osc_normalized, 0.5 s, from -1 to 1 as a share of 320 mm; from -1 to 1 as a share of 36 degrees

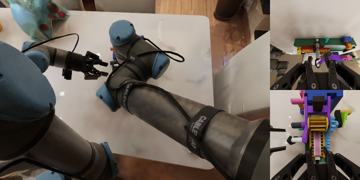R 477 146 116, 16 3 -99, 25 -97 1, 44. L 491 267 133, 21 -79 -58, 97 26 0, 51. Camera 84 12 758, 45 15 -88, 16 -98 -8

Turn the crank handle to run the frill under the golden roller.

[-0.007, 0.000, 0.044, 0.000, 0.000, 0.000, 0.00, 0.000, 0.000, 0.000, 0.000, 0.000, 0.000, -0.18]
